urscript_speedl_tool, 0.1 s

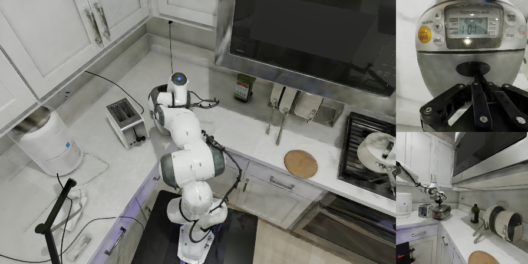R -147 972 976, -18 88 44, -95 -3 -32, 0. Camera 1194, 0 78 62, 100 0 0

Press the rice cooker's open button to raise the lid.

speedl(in_tool([0.014, 0.000, 0.036, 0.00, 0.00, 0.00]), a=5)
rq_move(255)
